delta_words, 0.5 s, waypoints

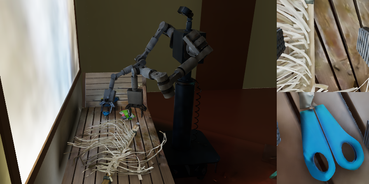R -278 886 1918, -18 87 -47, -94 -1 34, 78. L -14 710 1486, 4 99 17, 97 0 -24, 71. Camera 909, 0 34 94, 100 0 0

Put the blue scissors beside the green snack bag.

R left 2 down 7 near 4 tipnear 2 close 42 L right 0 tipaway 0 close 1
